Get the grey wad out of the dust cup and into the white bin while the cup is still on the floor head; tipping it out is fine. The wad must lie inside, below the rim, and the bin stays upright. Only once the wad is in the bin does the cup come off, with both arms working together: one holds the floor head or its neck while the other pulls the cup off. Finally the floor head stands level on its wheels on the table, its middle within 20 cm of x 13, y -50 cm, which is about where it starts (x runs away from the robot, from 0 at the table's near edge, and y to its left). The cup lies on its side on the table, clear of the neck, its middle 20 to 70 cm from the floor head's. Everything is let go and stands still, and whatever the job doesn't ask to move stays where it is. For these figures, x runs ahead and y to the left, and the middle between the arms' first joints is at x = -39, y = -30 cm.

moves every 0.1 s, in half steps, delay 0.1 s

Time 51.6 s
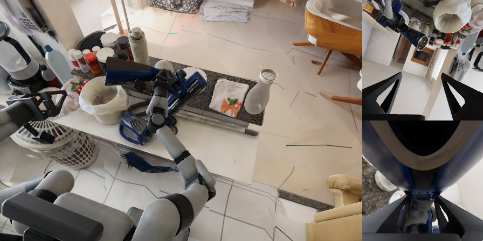C558 R481669417503503600532405502048e516679295 L406622352531537588408534518089e344669281

R528484453507492540490
R539490453511500539490
R539492453513504538490
R541496453513504540490
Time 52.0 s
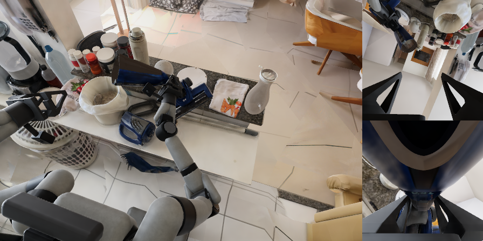C558 R489669409503500600554416499048e519688285 L406622352531537588408534518089e344669281

R546494453513506540490e472564446
R523488469510502524490e472546465
R518490471510502524490
R522486465513500532490
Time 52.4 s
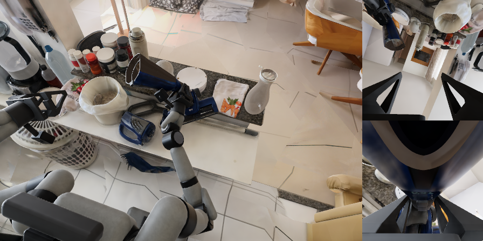C558 R500673402510498599569429491048e516698276 L406622352531537588408534518089e344669281

R526478470515502525490
R528488470510502524490
R528492463511498532490e462538462
R530488465511498528490e461536465
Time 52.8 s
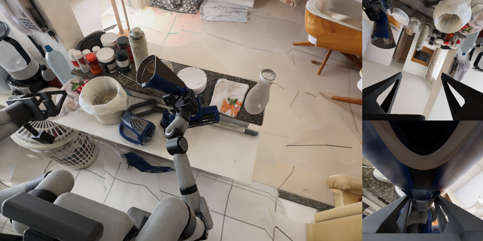C558 R508675396515497599580442486048e512703269 L406622352531537588408534518089e344669281

R523504469509492527490
R515516470508484529490
R520512470506486525490
R515522474506486523490
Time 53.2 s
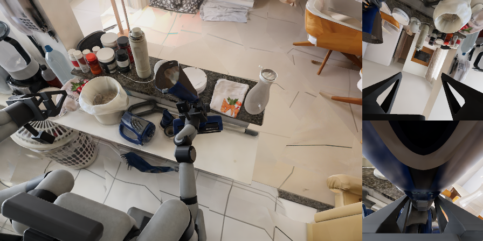C558 R517681390515500599589457487048e507709262 L406622352531537588408534518089e344669281

R503526478508482523490
R508538478508482523490
R508548478506486519490
R499552479506488517490
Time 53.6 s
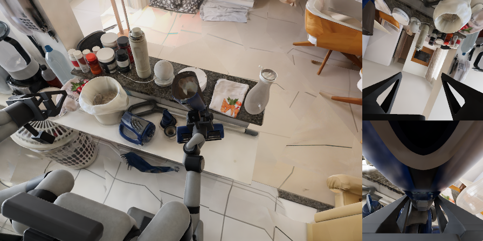C558 R522691385508501600595469493048e504712254 L406622352531537588408534518089e344669281

R493550479508486516490
R493548479508490512490e498502469
R492548477507492508490e499502471
R489546479507492508490
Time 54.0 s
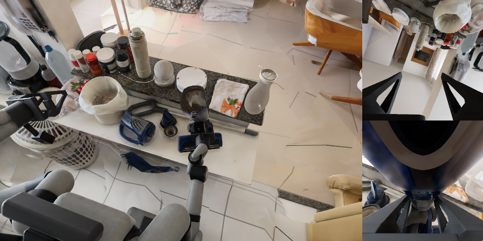C558 R524706381503503600597476497048e502713249 L406622352531537588408534518089e344669281

R489540497508492510490
R491548516504494511490
R488546527501492516490
R488544527499490517490
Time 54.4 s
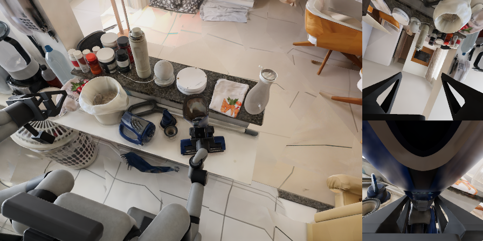C558 R524714382501500600598480499048e501713249 L406622352531537588408534518089e344669281

R487536517501492515490
R487532511501494515490
R486524509503492516490
R486514509503492516490
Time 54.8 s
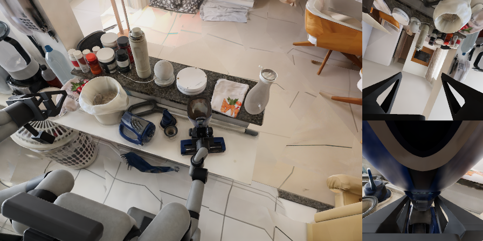C558 R524722386498502600599487503048e500713253 L406622352531537588408534518089e344669281

R486504509504492513490
R489496506505494509490
R489494506506494511490
R489494506507492515490
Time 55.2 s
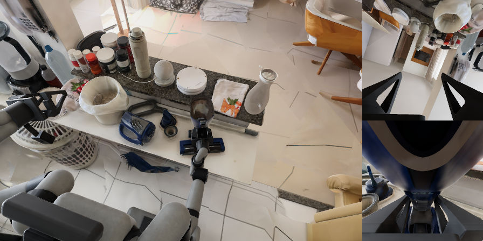C558 R523726387495504600600492505048e500713255 L406622352531537588408534518089e344669281

R490496508508492516490
R489498506506492513490
R490500501504490518490
R491502499501488523490
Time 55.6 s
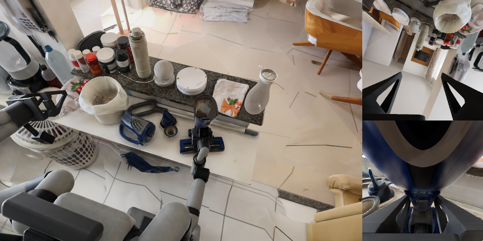C558 R523726388491501600600498509048e500713257 L406622352531537588408534518089e344669281

R491500499500492519490
R491500497501496510490
R489500497502496506490
R489502497502496506490
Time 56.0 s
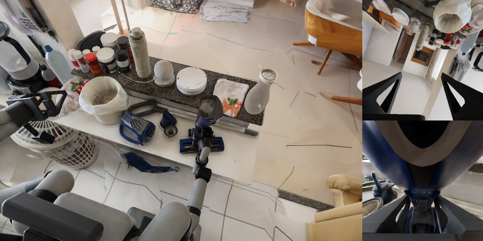C558 R523726388488501599599505512048e501712257 L406622352531537588408534518089e344669281

R489500497502496506490
R489500497502496506490
R492500496
R495502497
R495502497
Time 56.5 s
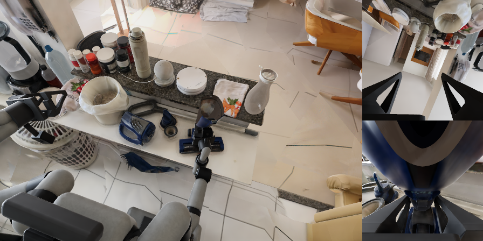C558 R523726388487500599599507513048e501712257 L406622352531537588408534518089e344669281

R495500497
R496502499
R496502499
R496502499
R497502499
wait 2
R498502501500500500540
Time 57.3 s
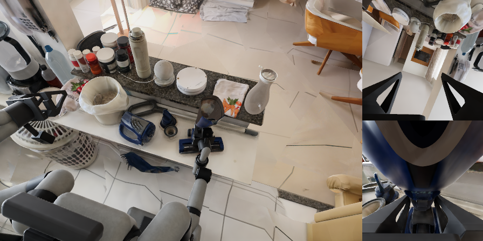C558 R523726388487500599599508513048e501713257 L406622352531537588408534518089e344669281

R497502499500500500540
R500500500500500500539
R510498499499502498519
R509496501
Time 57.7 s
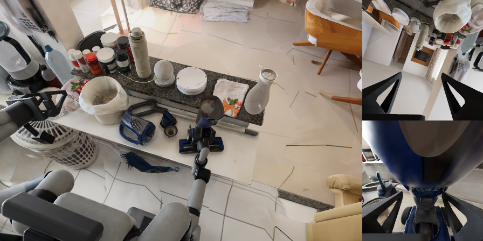C558 R521727388486500599599508514088e500713257 L406622352531537588408534518089e344669281

R507494502
R505496503
R503496501
R507474496513502500500
R507452489524502503500
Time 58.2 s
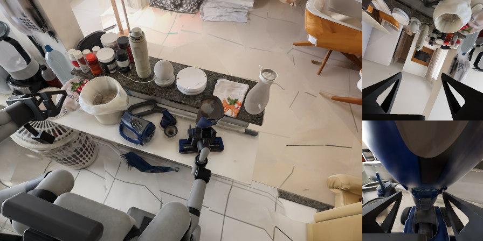C558 R522726388486499599599508514090e500713257 L406622352531537588408534518089e344669281

R506438485531502504500
R499442485530500507500
R503432489527502506500
R506422492527502506500
